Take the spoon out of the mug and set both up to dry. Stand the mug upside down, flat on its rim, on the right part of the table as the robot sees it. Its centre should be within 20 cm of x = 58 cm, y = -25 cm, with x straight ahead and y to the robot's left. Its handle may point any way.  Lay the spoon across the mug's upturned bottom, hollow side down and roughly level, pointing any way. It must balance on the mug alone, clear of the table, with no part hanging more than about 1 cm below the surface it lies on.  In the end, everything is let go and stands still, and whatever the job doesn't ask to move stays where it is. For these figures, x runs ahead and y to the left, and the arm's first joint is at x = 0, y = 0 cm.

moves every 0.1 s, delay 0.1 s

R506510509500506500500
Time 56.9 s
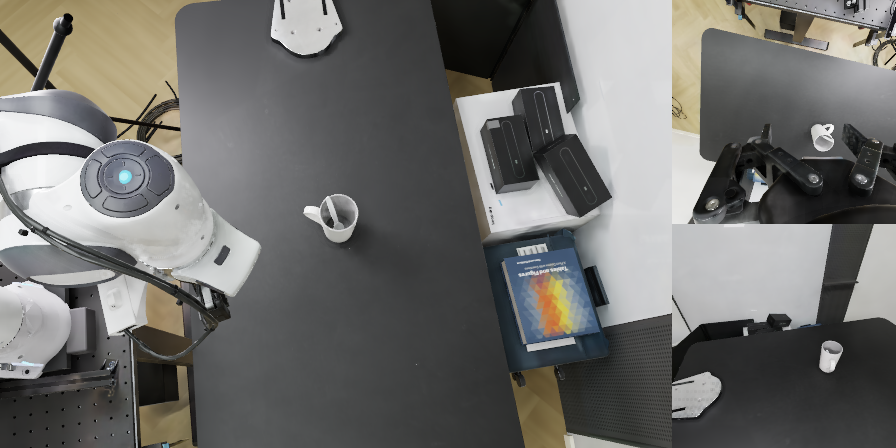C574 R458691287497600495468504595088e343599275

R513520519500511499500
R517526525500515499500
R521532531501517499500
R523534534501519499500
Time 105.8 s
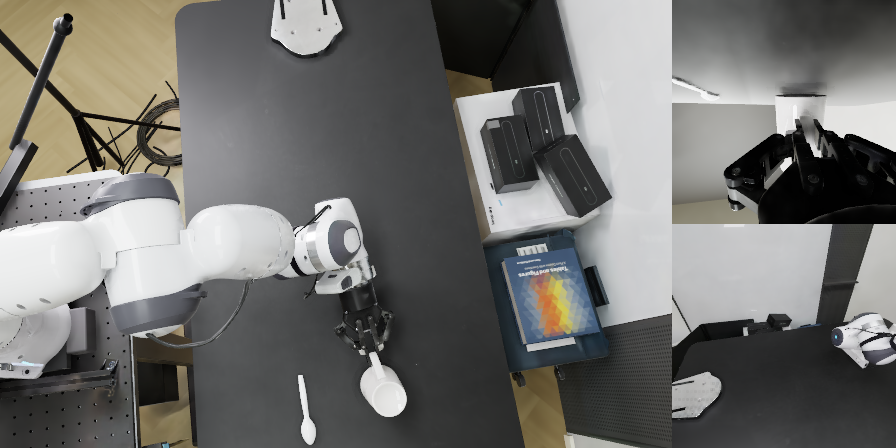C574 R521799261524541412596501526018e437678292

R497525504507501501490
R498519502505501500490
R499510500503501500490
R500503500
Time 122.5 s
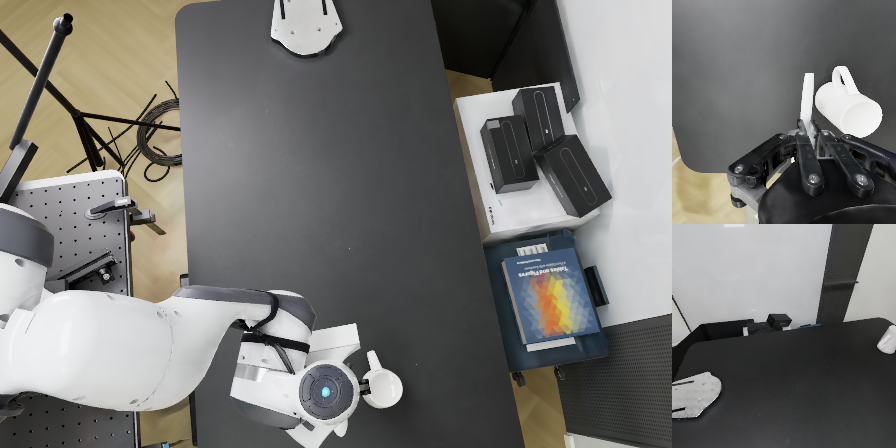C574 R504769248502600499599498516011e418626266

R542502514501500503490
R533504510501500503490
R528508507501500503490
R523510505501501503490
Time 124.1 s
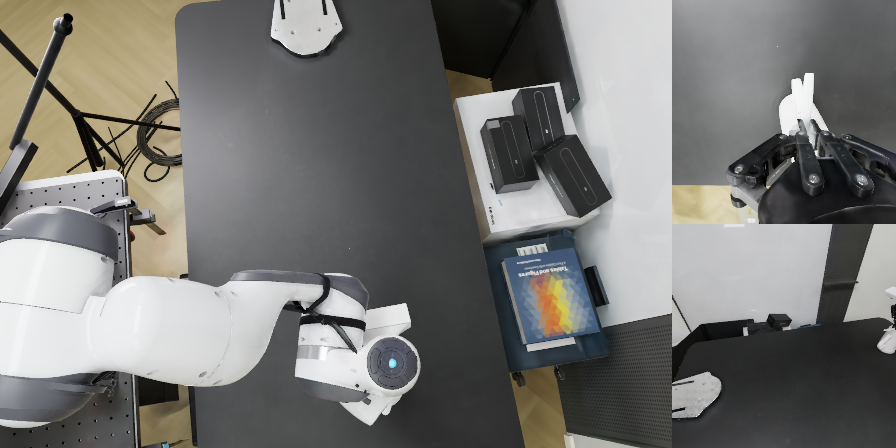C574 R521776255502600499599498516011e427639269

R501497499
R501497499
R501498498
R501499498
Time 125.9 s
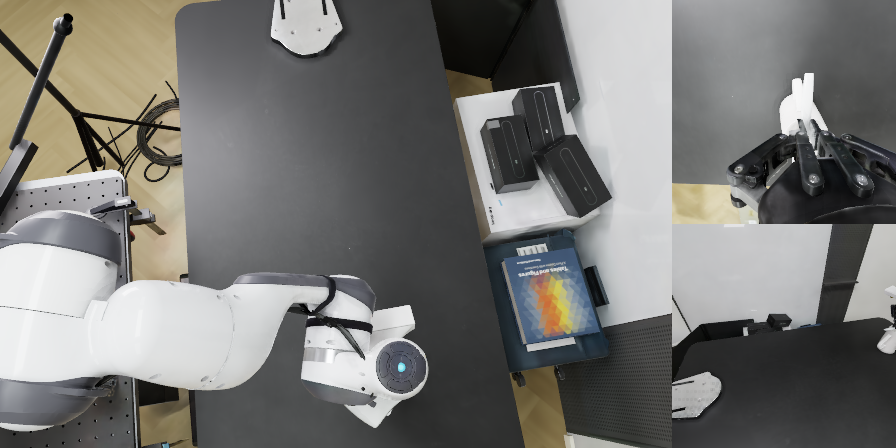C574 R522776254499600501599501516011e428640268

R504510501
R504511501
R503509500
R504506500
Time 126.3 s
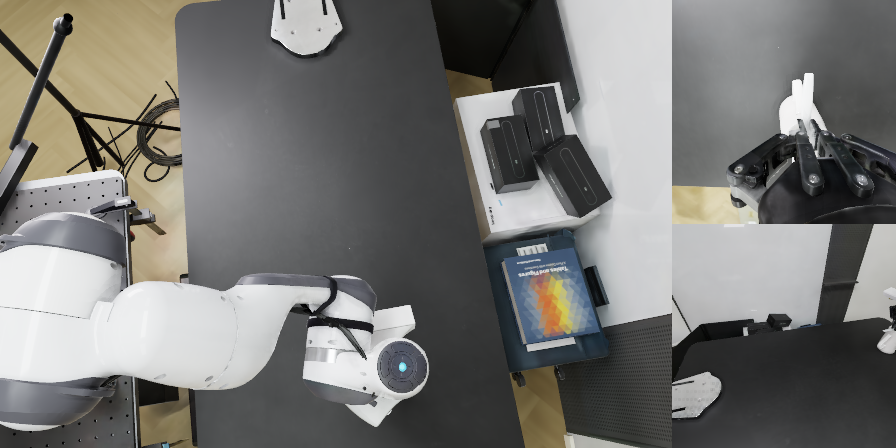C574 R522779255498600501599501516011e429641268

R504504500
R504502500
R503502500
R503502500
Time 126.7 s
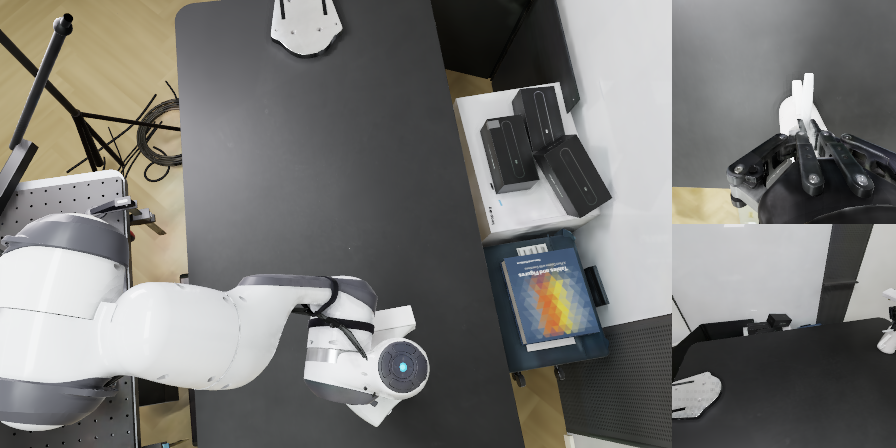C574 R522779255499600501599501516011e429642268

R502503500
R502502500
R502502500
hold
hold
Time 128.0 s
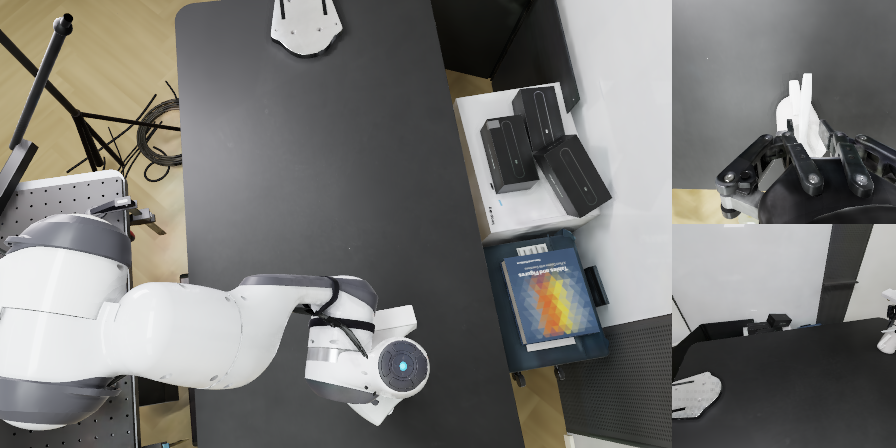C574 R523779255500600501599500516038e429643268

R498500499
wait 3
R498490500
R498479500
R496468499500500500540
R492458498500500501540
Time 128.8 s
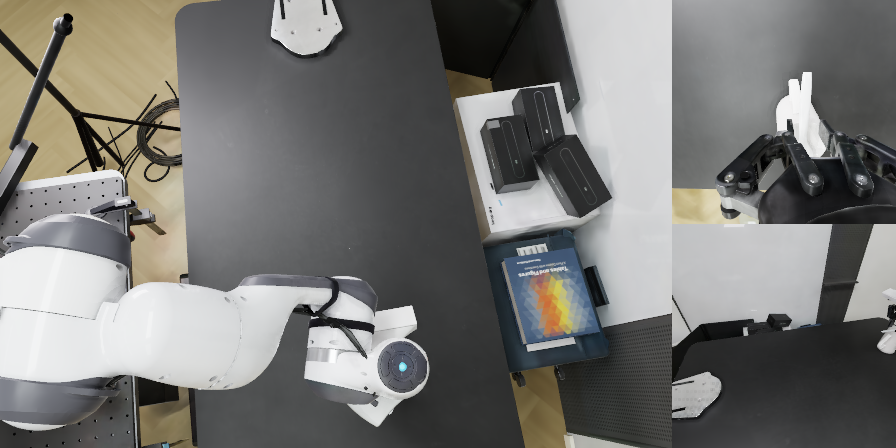C574 R524776254501600500599499515046e428640268

R483442495500500502540
R475430493500500503537
R468421492500500503528
R464417492501499503518
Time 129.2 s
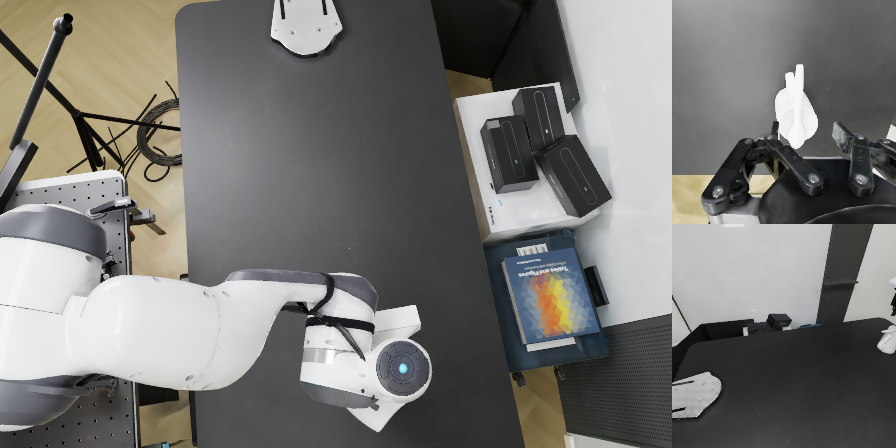C574 R522759252502600499599498514084e422631268

R467438495501499503508
R473462498501498503500
R479483500501497504500
R484496501501497504500
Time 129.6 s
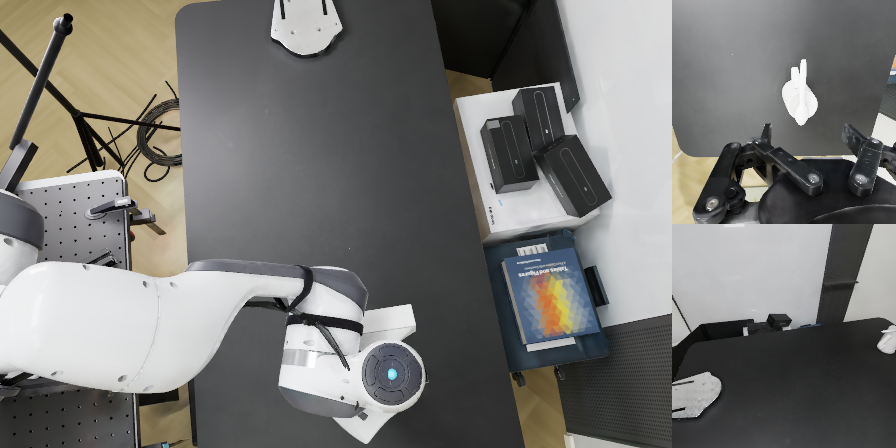C574 R518747250503600499599498513088e415622269

R487500501501497504500
R490498501501497503500
R493496500501498502500
R496495500
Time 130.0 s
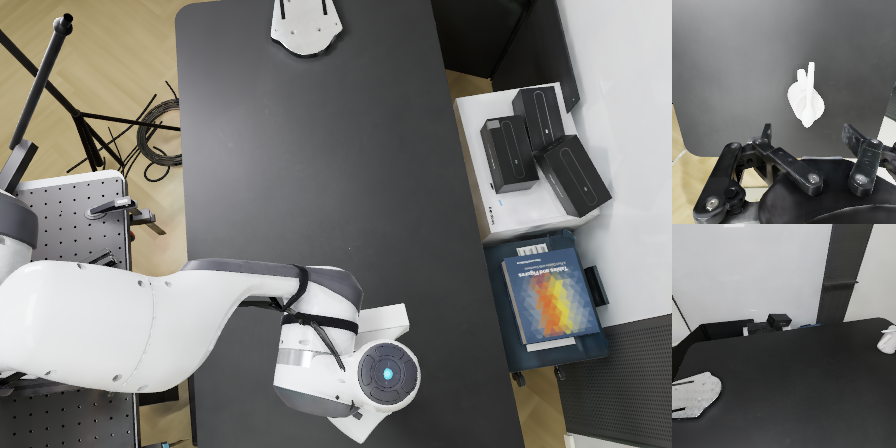C574 R515748251500600499599500515088e414621269

R498495500
R499496502
R500498503
R500500503
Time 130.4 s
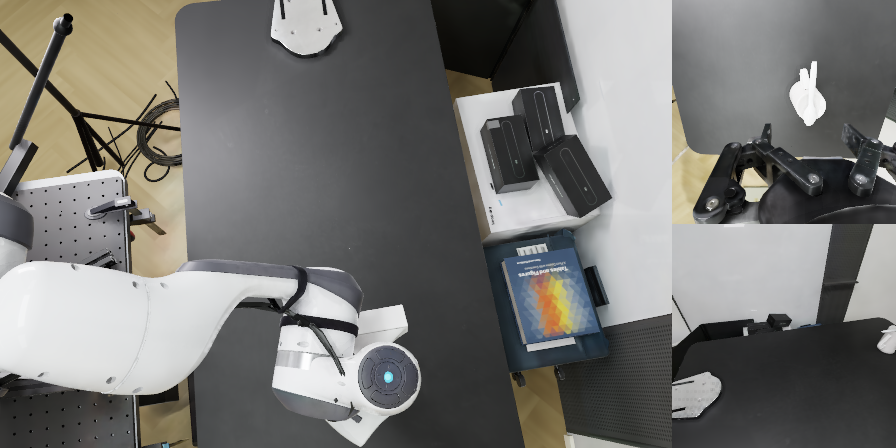C574 R515746251500600500599501516088e413621269

R500501502
hold
hold
hold
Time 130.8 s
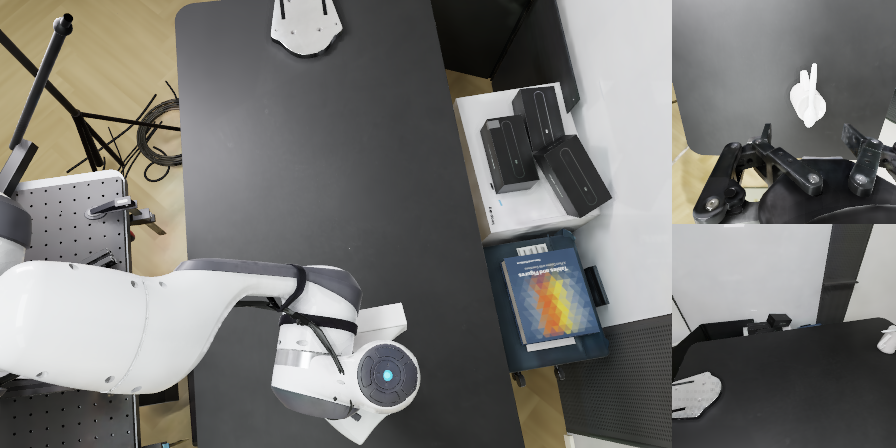C574 R514747251499600500599501516088e413621269

hold
hold
hold
hold
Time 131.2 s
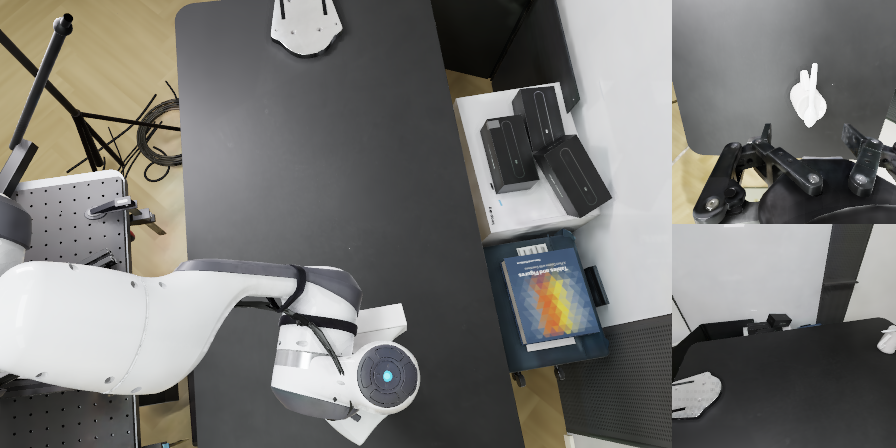C574 R514747251499600500599501516088e413621269

hold
hold
hold
hold
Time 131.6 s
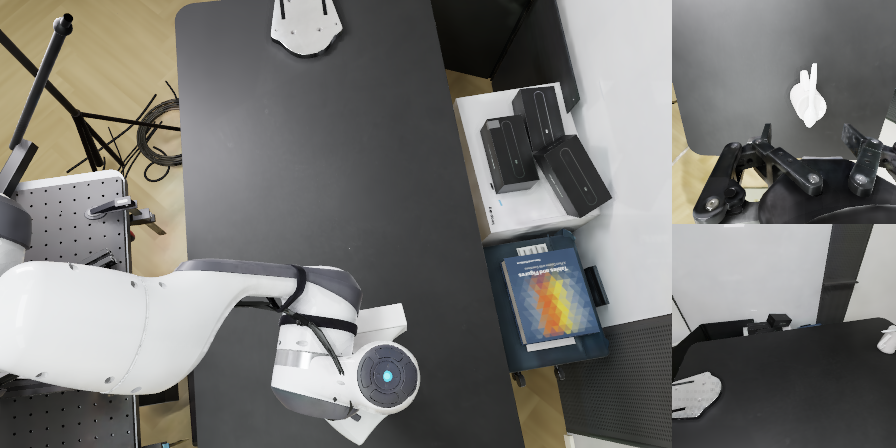C574 R515747251499600500599501515088e413621269

hold
hold
hold
hold
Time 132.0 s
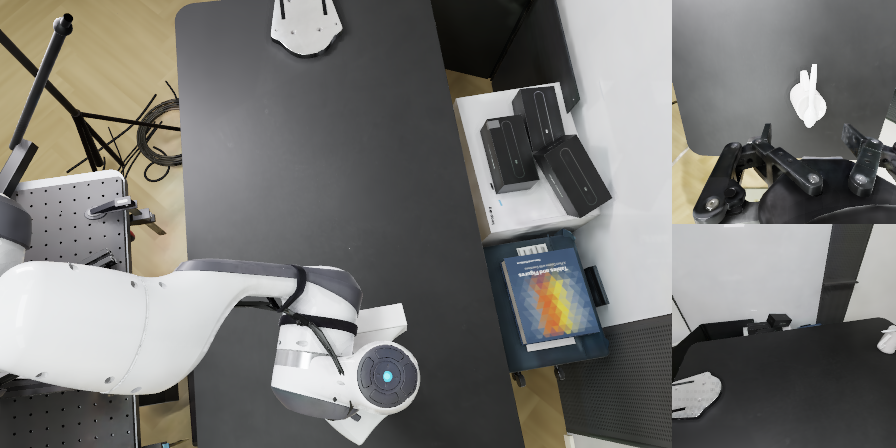C574 R515747251499600500599501515088e413621269

done
